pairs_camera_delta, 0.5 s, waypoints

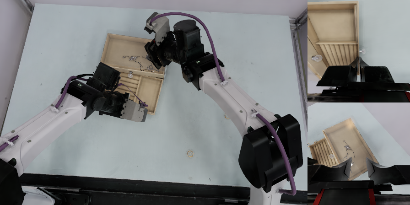R -2 -175 706, -67 -39 63, 63 -75 19, 50. L -124 12 729, 37 17 91, -24 97 -9, 4. Camera 753, 0 -28 -96

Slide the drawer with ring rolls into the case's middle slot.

R: position x=+7 y=+17 z=+24 rotation rx=-4.3 ry=+2.5 rz=-0.2 grip=-1 | L: position x=+7 y=-7 z=+0 rotation rx=-0.4 ry=-0.8 rz=-3.7 grip=-4
